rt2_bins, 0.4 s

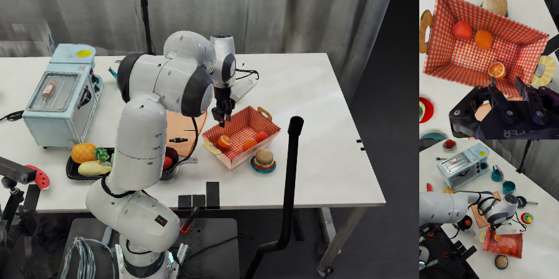R 518 -259 144, -20 -6 -98, -81 57 13, 44. Camera -450 -179 1157, 65 -1 -76, -2 -100 0

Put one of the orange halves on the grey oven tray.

0 123 92 120 129 132 138 126
